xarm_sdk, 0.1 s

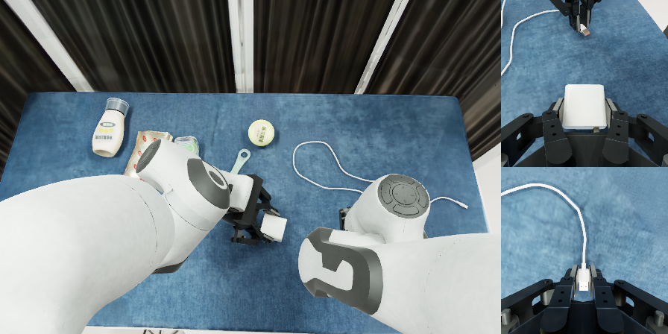R 405 -241 35, -1 0 -100, -94 -33 1, 13. L 444 -66 47, -17 -63 -76, -96 27 0, 47. Camera 245 -43 843, 39 2 -92, 0 -100 -2
right.set_servo_cartesian([404.9, -240.5, 35.4, 179.7, 0.1, -70.8])
right.set_gripper_position(130)
left.set_servo_cartesian([444.5, -66.0, 47.1, -179.8, -40.9, -105.6])
left.set_gripper_position(469)

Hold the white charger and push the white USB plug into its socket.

right.set_servo_cartesian([404.6, -238.1, 36.3, 179.6, 0.0, -79.8])
right.set_gripper_position(3)
left.set_servo_cartesian([449.2, -97.6, 48.2, -179.9, -40.9, -111.6])
left.set_gripper_position(71)
